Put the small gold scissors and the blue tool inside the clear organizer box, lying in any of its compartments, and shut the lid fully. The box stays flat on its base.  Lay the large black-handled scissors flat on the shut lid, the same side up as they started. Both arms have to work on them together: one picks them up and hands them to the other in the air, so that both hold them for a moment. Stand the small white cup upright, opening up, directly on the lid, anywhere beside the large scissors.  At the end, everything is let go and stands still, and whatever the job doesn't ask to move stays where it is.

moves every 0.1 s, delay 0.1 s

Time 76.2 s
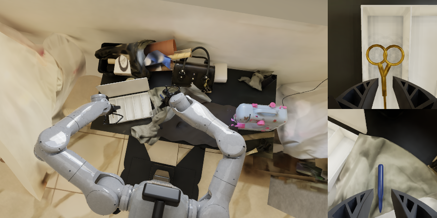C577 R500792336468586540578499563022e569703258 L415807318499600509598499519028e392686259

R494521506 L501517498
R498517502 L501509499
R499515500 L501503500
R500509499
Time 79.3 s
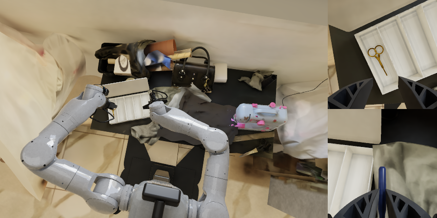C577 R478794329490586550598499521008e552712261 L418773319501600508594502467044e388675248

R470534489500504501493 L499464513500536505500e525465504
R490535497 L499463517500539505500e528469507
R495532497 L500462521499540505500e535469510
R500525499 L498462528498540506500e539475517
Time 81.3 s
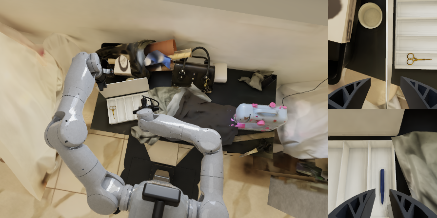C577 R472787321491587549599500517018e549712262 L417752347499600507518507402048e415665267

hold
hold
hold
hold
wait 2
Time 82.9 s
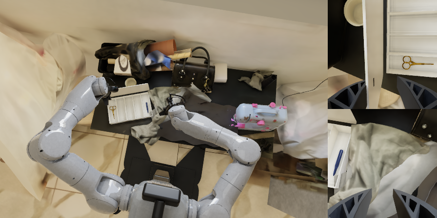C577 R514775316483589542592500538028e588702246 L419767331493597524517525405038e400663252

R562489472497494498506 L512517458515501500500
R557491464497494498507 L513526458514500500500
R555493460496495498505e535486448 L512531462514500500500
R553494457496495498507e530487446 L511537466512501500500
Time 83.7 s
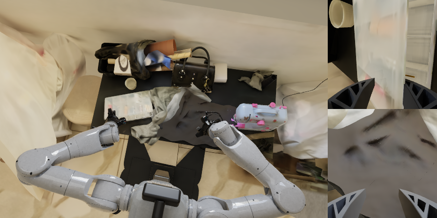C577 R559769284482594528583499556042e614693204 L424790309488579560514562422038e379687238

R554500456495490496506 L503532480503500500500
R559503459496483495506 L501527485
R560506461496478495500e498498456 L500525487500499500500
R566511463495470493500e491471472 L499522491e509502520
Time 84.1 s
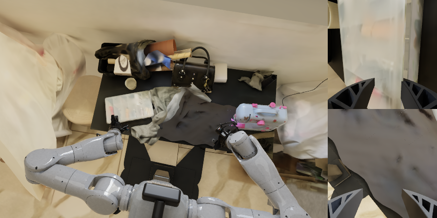C577 R577769271483596522570497571049e614687187 L426799305489575565514566426038e377697239

R576515460494465490500e487459483 L499522491e511497524
R575516465494467489500e489468493 L501508485499499499500
R562514477495470490500 L503497475500497496500
R552514483497471492505 L504481479504489486514
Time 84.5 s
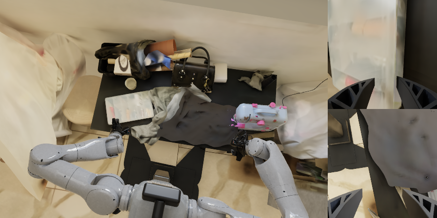C577 R604775259488599508524495597049e611679182 L426803298489576564516565425038e379696242

R550514485497470492505 L505467488508482478514e502462494
R555518485497471492500 L504459506512478476516e505461499
R558521487497472493500 L503463517511479477510
R553524492498480495500 L509481534510481478512
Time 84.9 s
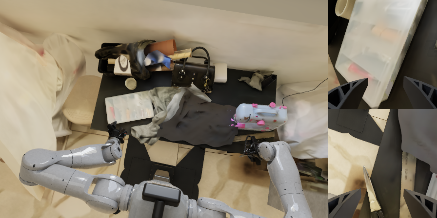C577 R626782253498600501476498597052e612681184 L429792297496571570557559443060e377695235

R546524498499488497500 L514493549509481478508
R541526503500495499500 L518500556509480475510
R539527507 L519502559509480474507
R529521505 L520502561509479473510
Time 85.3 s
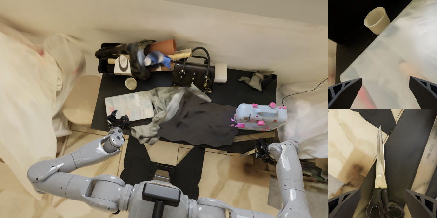C577 R644793254500600501465499594052e615691188 L434792318497563577585542469073e378720226

R521514504e499496524 L523499563510479474507
R511506501 L524499562510481475510
R505500499 L524499561509482475507
L518499545506486482506e547542515
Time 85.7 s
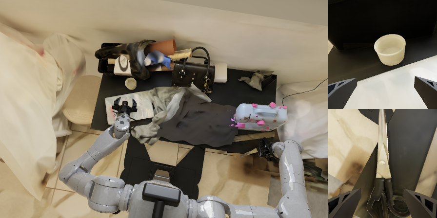C577 R649797255500600501466499594052e615693193 L441793343494554584599511500086e392750225

L514498530504491488500e537528510
L509499514502496493500
L504498505
L502498501
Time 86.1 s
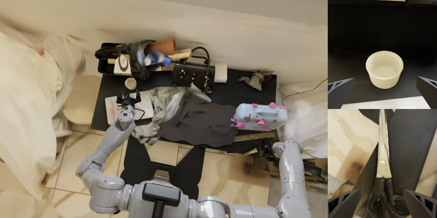C577 R649797255500600501466499594052e615693196 L444793350493551586600500508089e403759229

L501499501
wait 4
R504516503499502503500 L500504506
R509531506498503505500 L499509513
R510531501497502502500 L498516522501500500500
R506524499 L498520529
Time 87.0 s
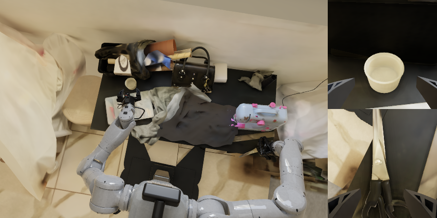C577 R651805257495600500469499595052e614694204 L444796356494550586600500507089e406759232

R502521499 L498521530
R500521500 L499518530
R500513499 L499514524
R500504499 L499511519
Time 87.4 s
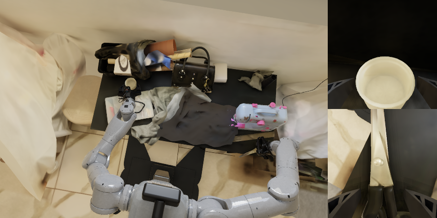C577 R652812257495600499469499595052e613698210 L443804367494550586600500508089e411760239

L500506511e510502506
L501501504e506503501
R500501500500500500463 L501501500500500500471
R500501500500500500463 L500502499500500500471
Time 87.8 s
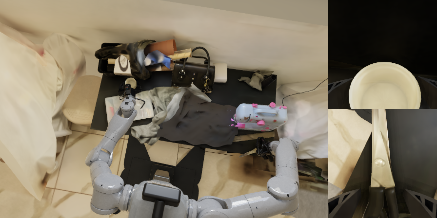C577 R652812257495600499469499595040e613698210 L443805370493550586600500508077e414760242

R500501500500500501475 L500502498500500500483
R500500500500500501484 L500502498500500500483
R500500500500500500484 L500502499499500500484
R500500500500500500484 L499502499
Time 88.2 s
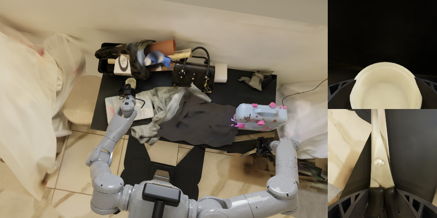C577 R652813257495600499469499595032e613698210 L443805370494550587600500508077e413760241

R499488500 L501489493
R499476499 L502477488
R497466502 L502467488
R494462503 L501467487
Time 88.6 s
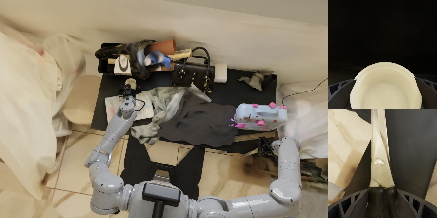C577 R651804256495600498469500595032e614695206 L444798366493551586600500508077e412760239

R494470505 L500480493
R496481504 L500493499
R498491501
R499497500e501504495
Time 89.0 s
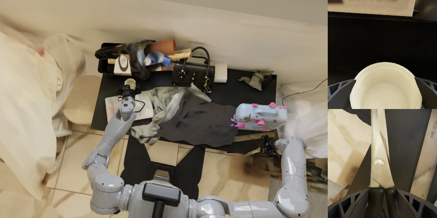C577 R649795258495600499469499595032e614691200 L444794364494550586600500508077e410760238

Re501504496
hold
hold
hold
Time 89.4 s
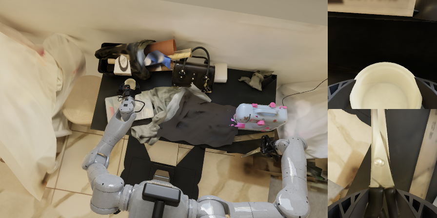C577 R649795258495600499469499595032e615692198 L444794364494550586600500508077e409760237

hold
R492495501 L498498495
R483490502 L497498489
R464480506500501500490 L494501477
R450473507501502501490 L492502468
R440471511 L491502463
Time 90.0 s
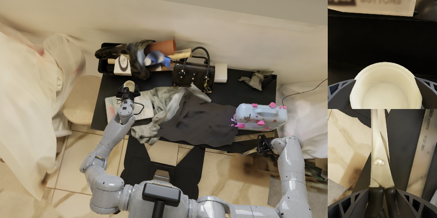C577 R637788259496600498472501596032e615691192 L442792356494550587600499508077e405759231

R439473511502501502490 L491503461
R437477514 L491504463e488498466
R438481515501501500490 L491505465e490498466
R439485517 L495510477
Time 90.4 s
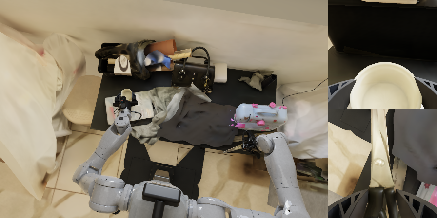C577 R612778264494600500476499597032e614689190 L439792342494550586600499508077e400758221

R438489518499500500490 L498514490
R439491518499500500490 L499510497500500501514
R440492519500500499490 L500506498500500500513
R440494520500501499490 L501504499500500500510
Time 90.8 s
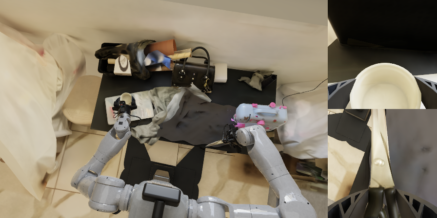C577 R586774272494600500479499598032e610679203 L438795340493550587600500508088e399758217

R440496522 L501503499
R441498525499500500490 L501502499
R441498527
R443500531500501499490e472501549 L501496494
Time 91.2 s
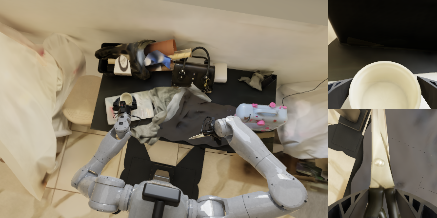C577 R562773282494600499481500598032e600673222 L438795340493550586600500508089e399758216

R444502533e470506548 L502491489
R443503534500500500490 L502482479
R444504536501501500490 L502476470500501500500
R445505537 L507471463500512500492
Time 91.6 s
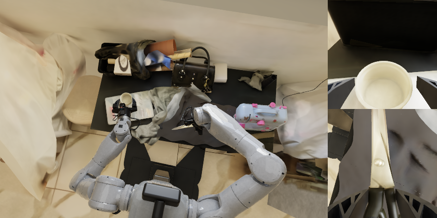C577 R539774296495600500484500599032e586675241 L439788332493549587600500508089e394753211

R446505537500501500490 L511470458499522500492
R447505536 L513473460499527502484e461444469
R447505536500501500490 L518478463499530503488e471447472
R461504527 L520484473499530502489
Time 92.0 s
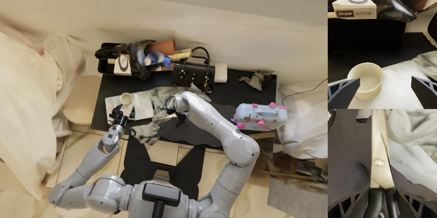C577 R517777310495600499485500599032e568680254 L447774318527548583595499469070e382737202

R473502519501501501490 L523487480499530502495
R488501509 L525489488499529502494
R495500502 L528490493500529502500
L530490498501530502493
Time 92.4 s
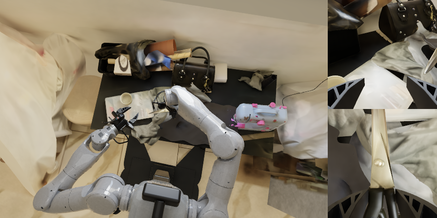C577 R511777315494600500486499599032e559684258 L460769311561549562572499431062e376722206

L531489500501530502495
L533490501501530501494
L535492500501531501500
L536501502500527504494
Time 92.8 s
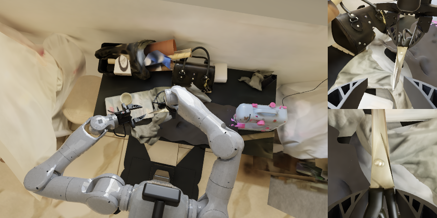C577 R511777315494600500486499599032e559684258 L475763310583546531535499406054e377705230

L538511501500523505500
L536523497499515504500
L531529499498505503500
L522523499
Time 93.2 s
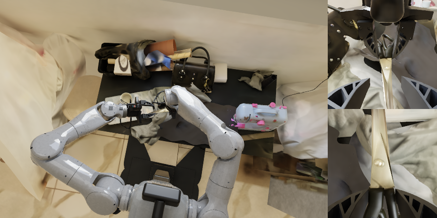C577 R511777315494600500486499599032e559684258 L489769312586550514516501401050e388687255

L515515498
L507508499
L503503499
hold
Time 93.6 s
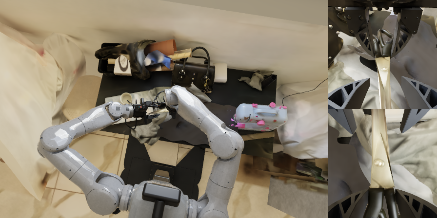C577 R511777315494600500486499599032e559684258 L493772311585550513515500401050e394687261

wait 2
L510506502
L519511504
L521513501
L519512501
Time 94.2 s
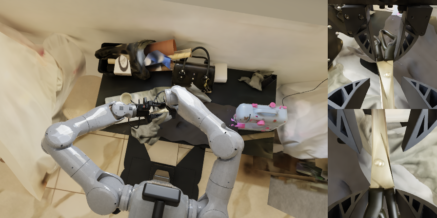C577 R511777315494600500486499599032e559684258 L498775313585550514515500401050e397688265

L516511501
L514510500
L508506500
L503502499
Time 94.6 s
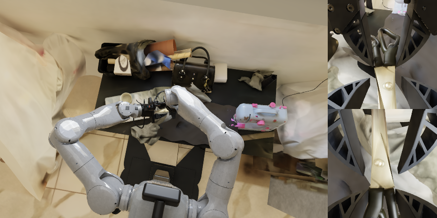C577 R511777315494600500486499599032e559684258 L504779313585550513515500401050e402690269

L500500500500500500460
L500500500500500500460
L500500500500500500465
L500500499500500500475
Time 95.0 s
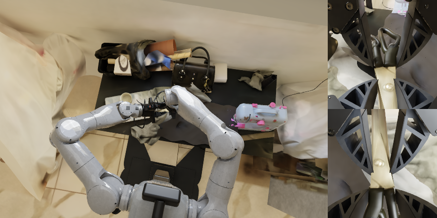C577 R511777315494600500486499599032e559684258 L504779314585550513515500401025e402690269

L500500499500500500475
L500500499500500500475
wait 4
R500500500500500500529
R500500500500500500529
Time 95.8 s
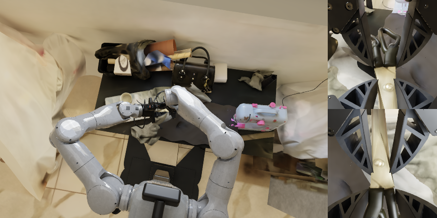C577 R511777315494600500486499599039e559684258 L504779313585550513515500401025e402690269

R501500500499500499521
R501500500499500499505
hold
hold
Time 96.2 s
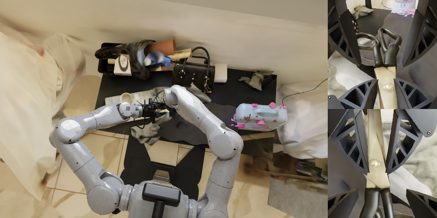C577 R511777315495600500486499599059e559684258 L504779313585550513515500401025e402690269

hold
R502495499
R504490500
R512478500
R520470499
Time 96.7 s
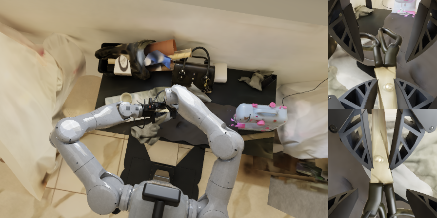C577 R513773314495600499486501599059e562681256 L504779313585550513515500401025e402689269

R537472494 L490501500e500495499
R550478488 L480503500e495495495
R555482485 L460507501
R553482485 L444508502500499500490
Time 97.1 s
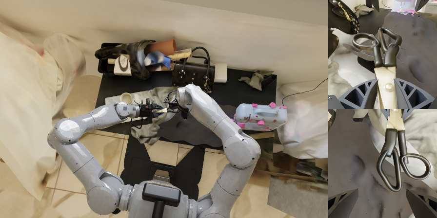C577 R531764310495600499485500599059e573674249 L496780313586550512514500401025e399689266

R539487488 L435510504500497500490
R526491492 L435509503500497500490
R512496496 L435509503
R504498500 L435509503500497500490
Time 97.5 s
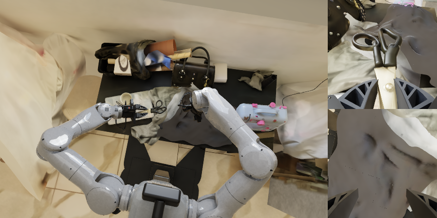C577 R543760307495600499486500599059e582671243 L469784313585550513516500401025e389692257

L442513503e483515480
L449517501e490515489
L459523499
L466528498
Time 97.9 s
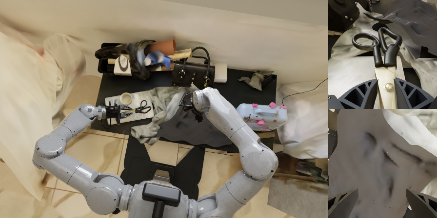C577 R543760307495600499486500599059e582671242 L448789314585549516518501402025e385697252

L479529496
L488529496
L496524496
L499520496e513508516
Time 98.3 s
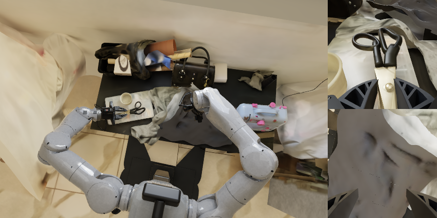C577 R543760307495600499486500599059e582671242 L441799314585550516518501402025e387701256

L501512498499500500517e511503513
L500508498499500501517
L500504498500500500514
L500503498
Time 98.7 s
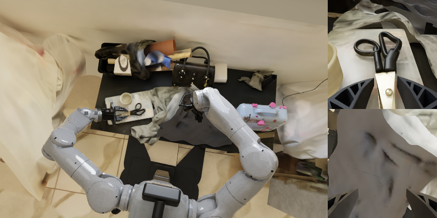C577 R543760307495600499486500599059e582671242 L442802314585550516518501402041e389702259

L494490497
L489477496
L485463493500500500506
L485455490501500500506
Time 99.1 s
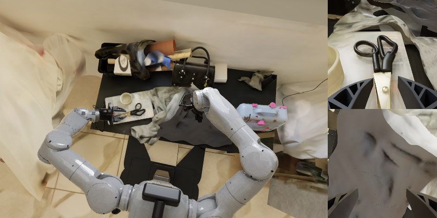C577 R543760307495600499486500599059e582671242 L438795310585551514517499401044e385699251

L484451490502498499512
L493464495502498498509
L501467499504500496505
L496470495502500498500
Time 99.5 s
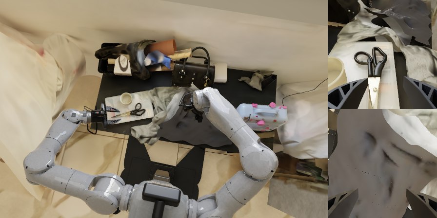C577 R543760307495600499486500599059e582671242 L433782305585551514518498402056e377695236

L494469497e506461503
L491473497
L495488496
L498497498
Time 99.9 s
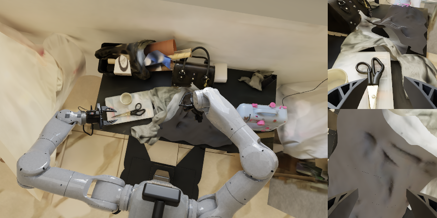C577 R543760307495600499486500599059e582671242 L431772304585550516518500402056e378686235

hold
hold
hold
hold
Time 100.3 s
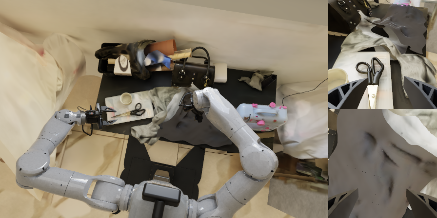C577 R543760307495600499486500599059e582671242 L431772304585550516518500402056e378685235

hold
hold
hold
hold
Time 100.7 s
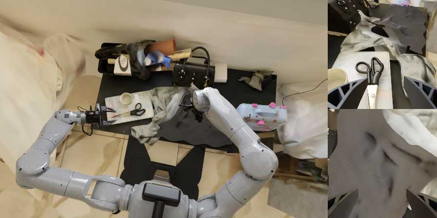C577 R543760307495600499486500599059e582671242 L431772304585550516518500402056e378685235

hold
hold
hold
hold
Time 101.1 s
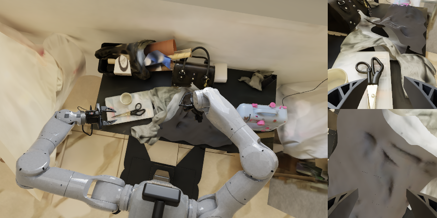C577 R543760307495600499486500599059e582671242 L431772304585550516518500402056e378685235

done
